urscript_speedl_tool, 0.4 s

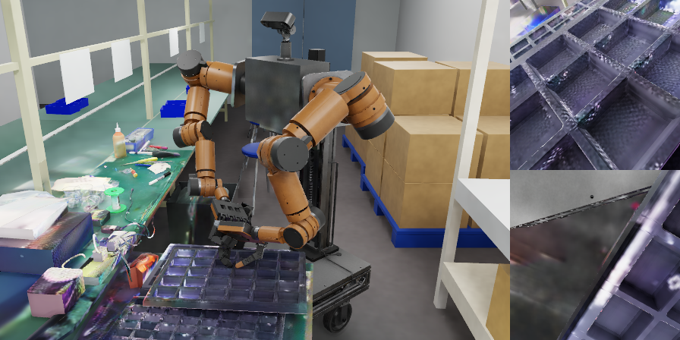R -77 895 1575, -7 99 -8, 32 10 94, 28, tips -96 -76 147, -103 -122 145, -62 -117 142, -38 -91 42, -19 -109 34. L -86 858 1370, -20 89 -40, -97 -13 20, 7, tips -99 83 140, -86 100 139, -51 98 130, -37 91 41, -19 109 34. Base. Camera 766, 0 34 94, 100 0 0

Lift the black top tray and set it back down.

speedl(in_tool([-0.001, 0.003, 0.010, 0.00, 0.00, 0.00]), a=5) # right
rq_move(176) # right
set_thumb([0.000, 0.000, 0.000]) # right
set_index([-0.008, -0.015, 0.013]) # right
set_middle([-0.026, -0.040, 0.016]) # right
set_ring([0.000, 0.000, 0.000]) # right
set_little([0.000, 0.000, 0.000]) # right
speedl(in_tool([0.003, 0.001, -0.009, 0.00, 0.00, 0.00]), a=5) # left
rq_move(245) # left
set_thumb([0.000, 0.000, 0.000]) # left
set_index([0.000, 0.000, 0.000]) # left
set_middle([0.000, 0.000, 0.000]) # left
set_ring([0.000, 0.000, 0.000]) # left
set_little([0.000, 0.000, 0.000]) # left
set_base([0.000, 0.000, 0.000])
